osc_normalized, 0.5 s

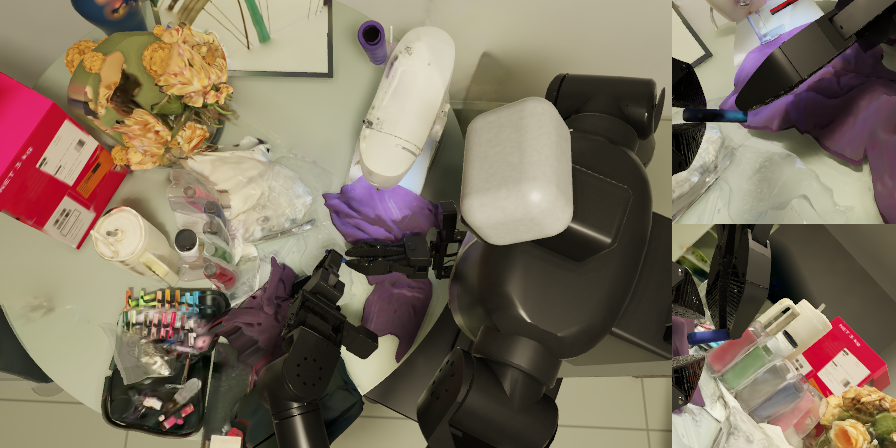R 272 46 152, 90 44 -1, 33 -69 -64, 27. L 312 63 169, 19 -68 -71, 32 72 -61, 9. Camera 192 287 1258, 12 -26 -96, -90 -43 0

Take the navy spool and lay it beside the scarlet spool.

[0.042, 0.018, -0.003, -0.001, -0.003, 0.004, 0.39, 0.000, 0.000, 0.000, 0.000, 0.000, 0.000, 1.00]
